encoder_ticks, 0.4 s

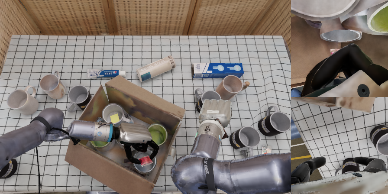R joints 92 -68 19 -116 51 91 -64, 387 -217 220, -13 -9 -99, 96 -25 -11, 49, tips -2 91 123, -12 132 144, -22 76 95, -35 84 77, -53 81 72. L joints -74 -89 6 -56 130 59 -81, 278 -13 154, -80 -31 -51, 38 -93 -3, 33, tips -5 92 117, 11 125 139, 20 79 90, 36 82 80, 49 81 62. Camera 220 -11 864, 37 0 -93, 2 -100 1
3093,1270,2259,731,2629,3082,1324,49,-2,91,123,-12,132,144,-22,76,95,-35,84,77,-53,81,72,1203,1030,2120,1409,3522,2715,1123,33,-5,92,117,11,125,139,20,79,90,36,82,80,49,81,62

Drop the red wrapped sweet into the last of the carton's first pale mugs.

2918,1302,2207,731,2620,3089,1480,56,-2,91,123,-12,131,143,-22,76,95,-35,84,77,-53,81,72,1209,1005,2124,1442,3524,2726,1121,28,-4,91,118,11,126,139,20,79,90,36,82,80,49,81,62
